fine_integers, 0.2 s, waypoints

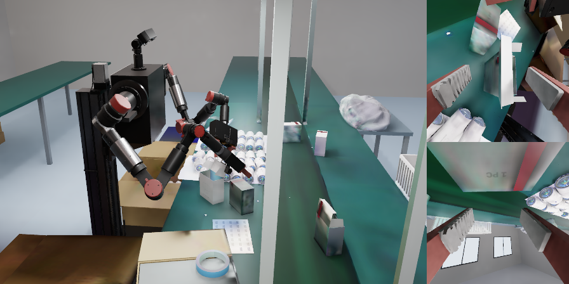R 488 -205 168, 60 36 -71, -51 86 0, 59. L 384 -77 179, 3 -71 -70, -68 -53 51, 70. Camera 530 -1771 871, -10 93 -34, 99 11 0
48797,-20469,16827,-6237,22936,2611,5869,38430,-7699,17887,22203,-8614,3998,7000

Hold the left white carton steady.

48762,-20694,16601,-6230,22967,2567,5860,38424,-6804,19002,22204,-8613,4003,6976
